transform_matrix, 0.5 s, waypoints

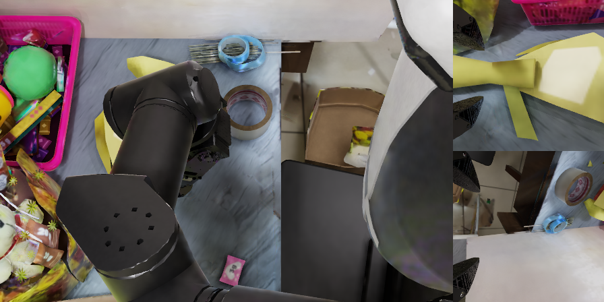R 23 -292 103, 69 -38 -62, 10 -80 59, 92. L 407 12 55, 45 18 -87, -86 -17 -48, 68. Camera 203 253 967, 8 -35 -93, -98 -22 0
right matrix: 0.719 0.099 0.688 0.023 0.470 -0.799 -0.376 -0.292 0.512 0.594 -0.620 0.103; gripper: 0.092
left matrix: 0.236 -0.861 0.451 0.407 -0.969 -0.170 0.182 0.012 -0.080 -0.480 -0.874 0.055; gripper: 0.068

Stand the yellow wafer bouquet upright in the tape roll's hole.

right matrix: 0.718 0.099 0.689 0.023 0.471 -0.798 -0.376 -0.292 0.513 0.594 -0.619 0.103
left matrix: 0.239 -0.861 0.450 0.422 -0.968 -0.172 0.184 0.020 -0.081 -0.479 -0.874 0.025
